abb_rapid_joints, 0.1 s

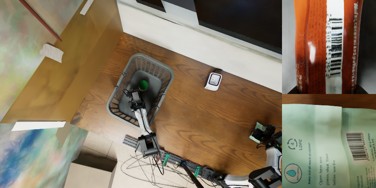R joints -27 115 74 -28 -6 -17, 408 -428 49, 38 -8 -92, -13 -99 3, 64. L joints 37 101 63 -38 -4 -15, 280 476 70, 16 21 -97, 79 -61 0, 38. Camera 180 396 1390, 13 5 -99, 37 -93 0
T_ROB_R: MoveAbsJ [-26.7,114.6,74.2,-27.8,-6.1,-16.6], vmax, fine, tool0;
T_ROB_R: g_MoveTo 64.1;
T_ROB_L: MoveAbsJ [36.7,101.2,63.3,-37.7,-3.5,-15.3], vmax, fine, tool0;
T_ROB_L: g_MoveTo 38.2;

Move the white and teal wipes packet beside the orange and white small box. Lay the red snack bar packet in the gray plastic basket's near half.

T_ROB_R: MoveAbsJ [-26.8,117.3,72.2,-26.6,-6.9,-16.5], vmax, fine, tool0;
T_ROB_R: g_MoveTo 53.7;
T_ROB_L: MoveAbsJ [36.8,103.6,60.5,-35.7,-2.9,-15.9], vmax, fine, tool0;
T_ROB_L: g_MoveTo 36.2;
